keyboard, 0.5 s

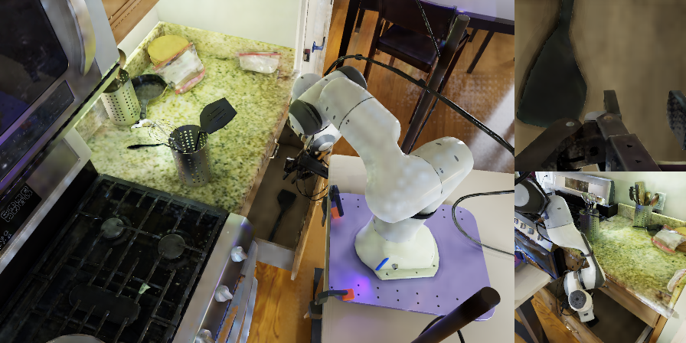R 134 1321 958, -50 85 -16, -86 -48 16, 38. Camera 1079, 0 80 60, 100 0 0

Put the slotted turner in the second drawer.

> d3 r134 w12 x1
